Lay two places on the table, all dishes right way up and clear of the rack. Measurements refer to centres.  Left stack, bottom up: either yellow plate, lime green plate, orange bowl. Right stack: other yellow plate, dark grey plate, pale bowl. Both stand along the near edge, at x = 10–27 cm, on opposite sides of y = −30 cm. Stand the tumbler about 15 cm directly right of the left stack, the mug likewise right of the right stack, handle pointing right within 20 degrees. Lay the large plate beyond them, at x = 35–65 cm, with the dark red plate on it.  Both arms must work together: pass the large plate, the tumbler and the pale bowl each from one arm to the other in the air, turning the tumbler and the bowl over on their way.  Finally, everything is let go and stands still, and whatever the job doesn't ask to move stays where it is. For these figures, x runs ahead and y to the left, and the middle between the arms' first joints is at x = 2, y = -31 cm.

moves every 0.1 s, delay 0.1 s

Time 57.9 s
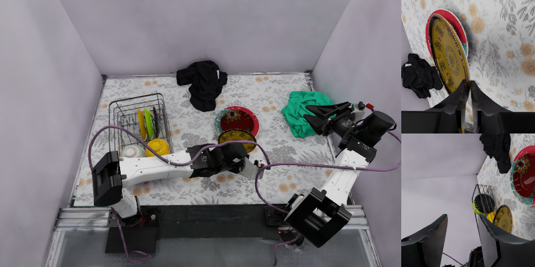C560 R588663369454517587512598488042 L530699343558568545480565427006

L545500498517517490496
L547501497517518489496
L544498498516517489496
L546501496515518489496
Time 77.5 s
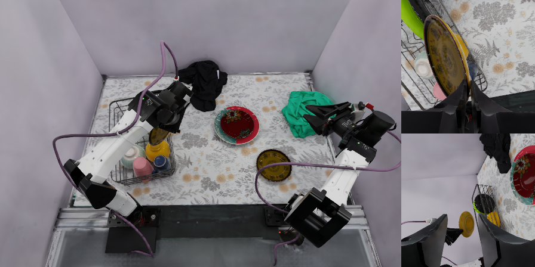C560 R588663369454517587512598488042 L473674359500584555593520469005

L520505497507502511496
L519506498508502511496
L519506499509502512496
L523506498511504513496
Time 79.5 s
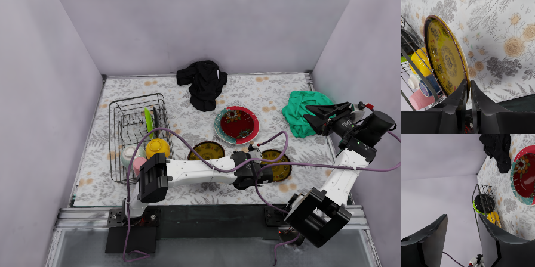C560 R588663369454517587512598488042 L513707335485572567558562447005

L488516497514500511496
L490517495513501511496
L489517496513502510496
L490517497513502510496
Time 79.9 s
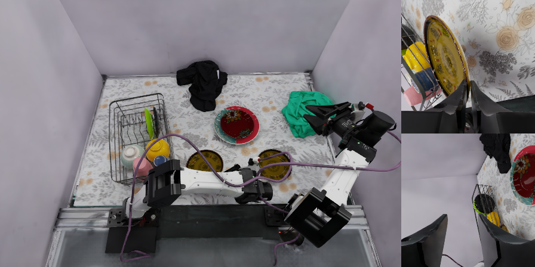C560 R588663369454517587512598488042 L511717328479568570551569448005

L489522498512503511496
L492521499511503509496
L493514503510503507496
L494510507509503504496
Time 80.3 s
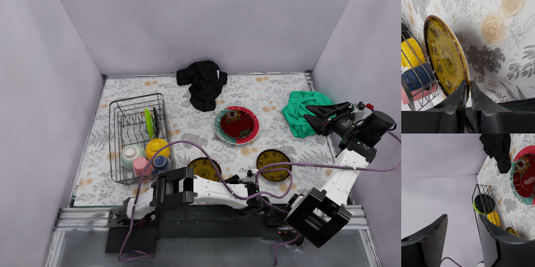C560 R588663369454517587512598488042 L509728324475565571544573448005

L495507510508503502496
L495505511507502501496
L496501512507502502496
L497499512506502502496
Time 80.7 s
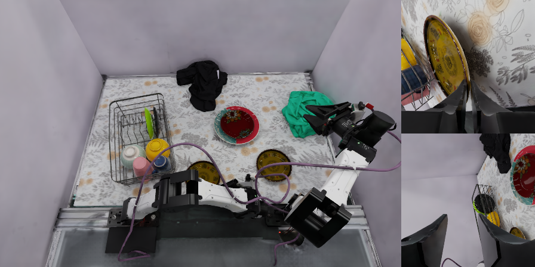C560 R588663369454517587512598488042 L509733323476566572546573448005

L495499511506502503496
L493501510506502504496
L492502510505502504496
L493503510505502504496
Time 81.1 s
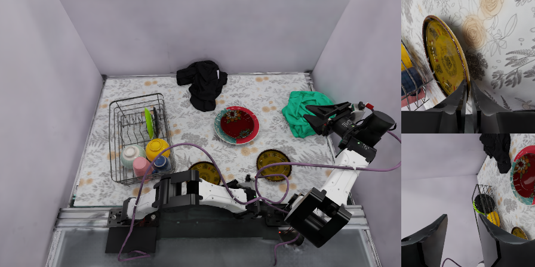C560 R588663369454517587512598488042 L510735323478566572546572448005

L494504510504502503496
L495501510504502503496
L495500509504501503496
L496499508504501502496
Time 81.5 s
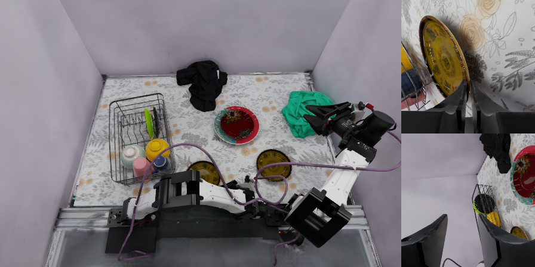C560 R588663369454517587512598488042 L509736324478565572544573448005

L496499508504500502496
L497499508504501502496
L497499508504500502496
L497499508503500502496
L497499507503500502496
L497498506
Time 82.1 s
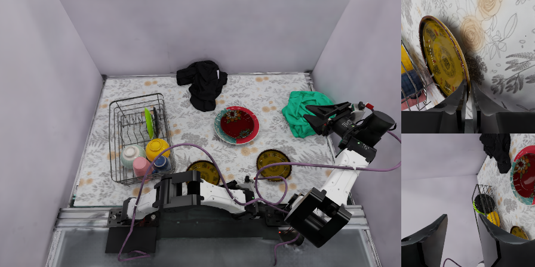C560 R588663369454517587512598488042 L509736325478564574544574449005

L497497505
L498497504
L499497502
L499497501
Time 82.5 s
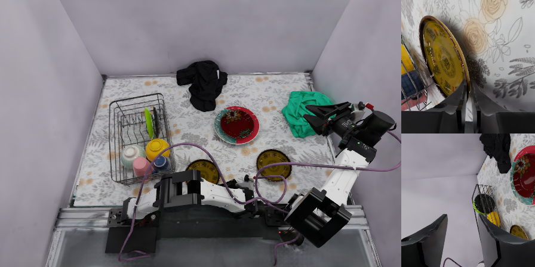C560 R588663369454517587512598488042 L508736326477563574544574450005

L499497500
L499497500
L499497500
L499497500
L499497500
L499497500
L499497500
L499497500
L500498500
hold
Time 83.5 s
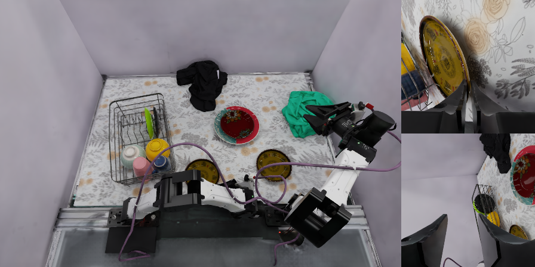C560 R588663369454517587512598488042 L508736326476563574543575450005

hold
hold
hold
hold
L501497500500500499514
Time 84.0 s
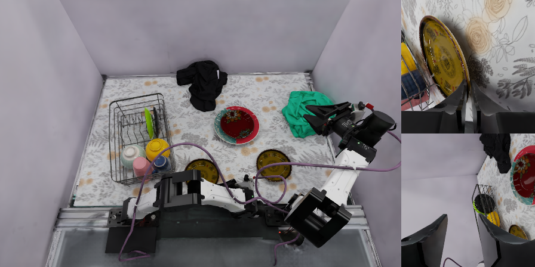C560 R588663369454517587512598488042 L508736326476563574543575450005

L500495501500500499506
L500493501500500499514
L500493501499500498505
L500492500498500497516
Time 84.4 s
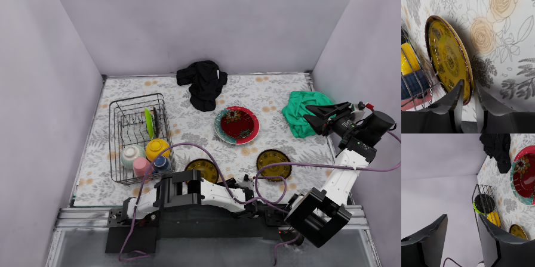C560 R588663369454517587512598488042 L507735327476561576541577451019

L500491500498499496510
L502488494498498497510
L505487488497497497500
L515488479496497496500
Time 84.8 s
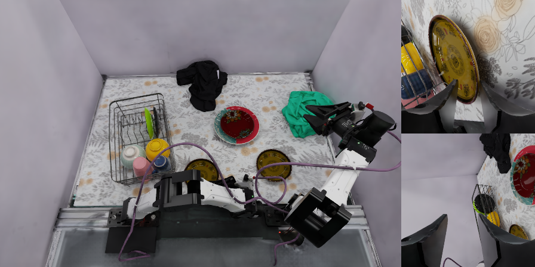C560 R588663369454517587512598488042 L506733327474559576539579452032

L525491472495498494500
L514489484492494490500
L497488500489489488500
L478481520486483484500
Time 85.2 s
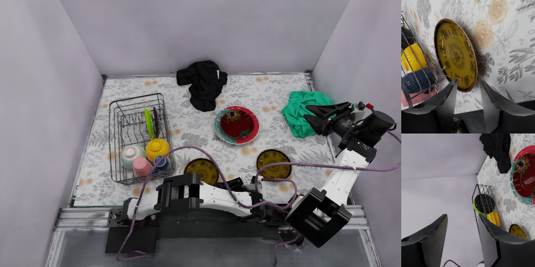C560 R588663369454517587512598488042 L512728323478561576542576451032

L471469534485479479500
L470463538485480474500
L473466536486483472500
L476477528486488474500
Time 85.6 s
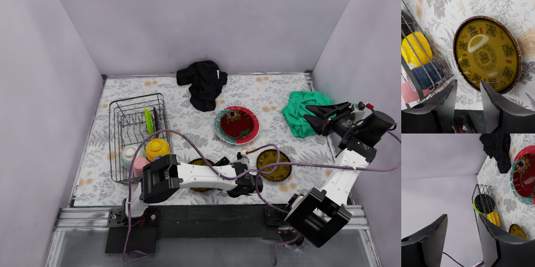C560 R588663369454517587512598488042 L500715338473570566564564458032

L480484523487491476500
L485488520488494476500
L486488518490496476500
L486487519491496475500
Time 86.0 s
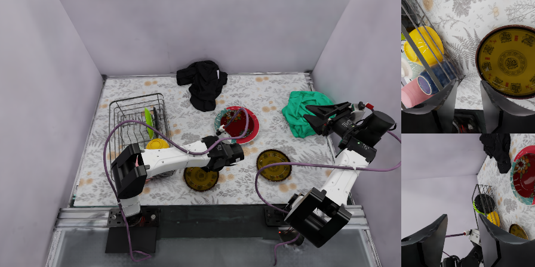C560 R588663369454517587512598488042 L488707347477578558578550463032

L486485520492497474500
L498491513493499478500
L498492513494501477500
L497492513495501476500
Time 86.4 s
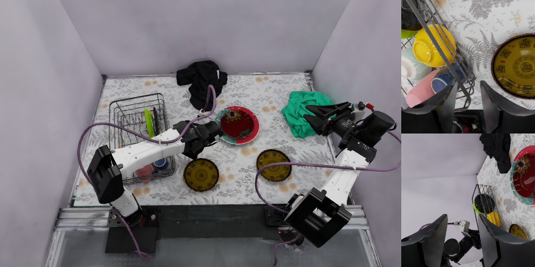C560 R588663369454517587512598488042 L480702353485583553587537467032

L490489518495500474500
L487482523497499471500
L490480524499500470500
L494483522499502471500
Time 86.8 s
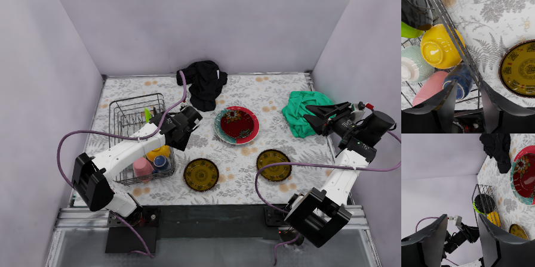C560 R588663369454517587512598488042 L468698359494587549594521475032

L494484523500502471500
L495484526502502470500
L497484526503503471500
L495483528505502471500
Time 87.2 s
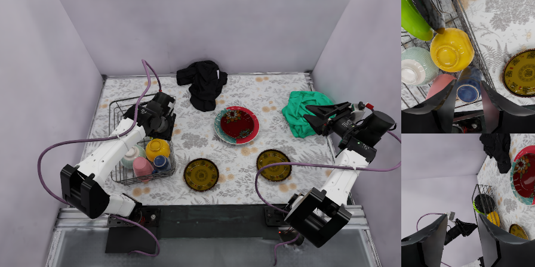C560 R588663369454517587512598488042 L457694365505588547599503484032

L494482529507502472500
L494480531509501472500
L492480533511501473500
L490481536512501473500
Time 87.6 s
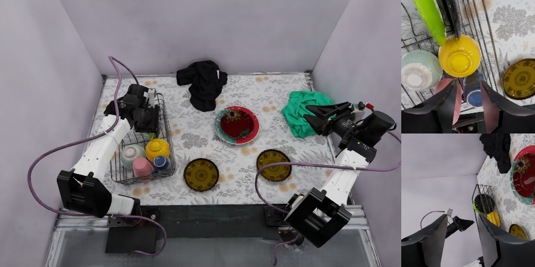C560 R588663369454517587512598488042 L448693370514587547599487494032

L491483536512501474500
L490487537512501474500
L493490537512502475500
L494491536513503477500
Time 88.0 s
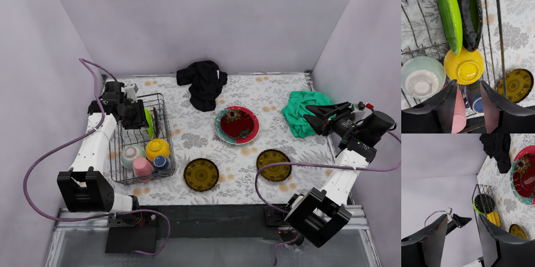C560 R588663369454517587512598488042 L438693376523583550595470504032

L501489531513504481500
L506491529513506483500
L509493527513506485500
L507496527512505486500
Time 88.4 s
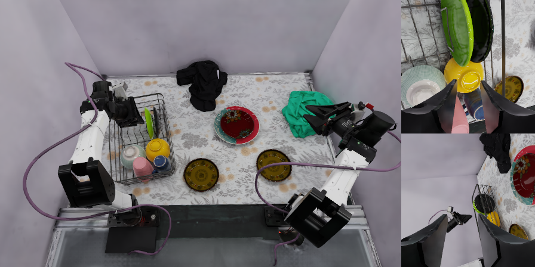C560 R588663369454517587512598488042 L434694380530579553592461507032

L506497525512504487500
L507497523511504487500
L508496521511504487500
L508495521510504488500
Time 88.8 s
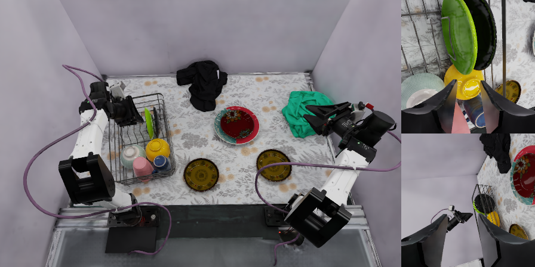C560 R588663369454517587512598488042 L433697383532577555590457507032

L507496521510504488500
L508495519510503488500
L508493517510504489500
L510491515510504490500
